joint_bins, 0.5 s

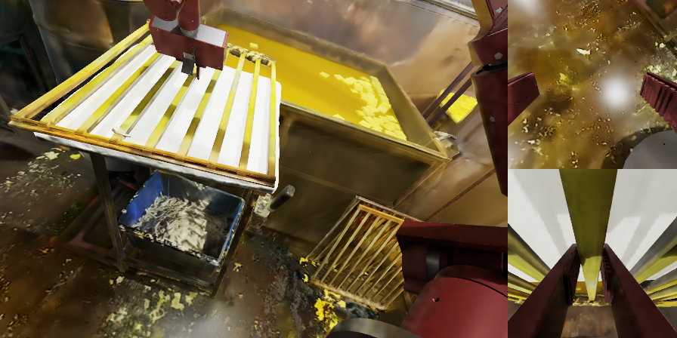R joints 62 98 -69 -63 -47 -59 84, 774 -375 812, 38 -36 -85, 68 73 0, 17. L joints 75 89 -78 -84 9 46 -16, 468 402 218, 50 0 -87, -1 -100 0, 92. Base. Head -41 51. Camera 209 -34 1140, 43 -57 -70, -60 -76 25

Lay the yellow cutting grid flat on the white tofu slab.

124 130 125 126 124 133 134 0 128 128 128 128 128 128 128 255 128 128 128 128 128
